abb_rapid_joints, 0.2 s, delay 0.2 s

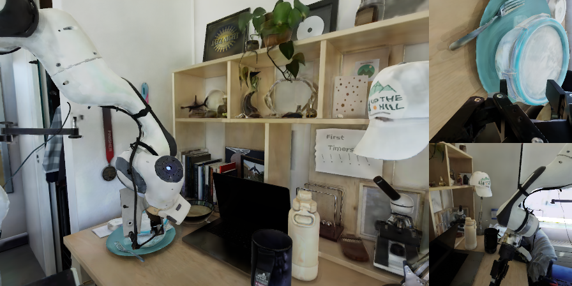R joints 22 -2 -24 -153 72 134 -51, 418 111 132, 16 69 -71, 16 69 71, 50. Camera 116 -576 490, 64 76 -11, 76 -64 0
MoveAbsJ [21.9,-1.8,-24.2,-153.0,72.1,134.4,-51.1], vmax, fine, tool0;
g_MoveTo 49.8;

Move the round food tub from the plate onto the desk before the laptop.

MoveAbsJ [22.4,2.8,-24.0,-152.1,80.8,132.5,-60.0], vmax, fine, tool0;
g_MoveTo 49.7;
